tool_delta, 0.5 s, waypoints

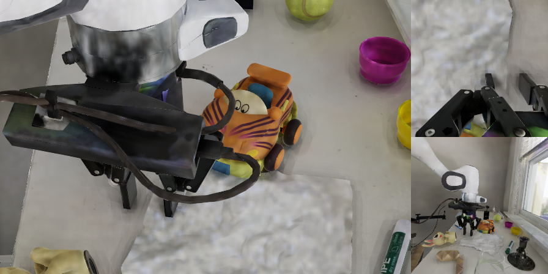R -52 457 408, 2 100 1, -97 2 24, 38. Camera 470, 0 68 73, 100 0 0

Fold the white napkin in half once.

R500500500500500500462
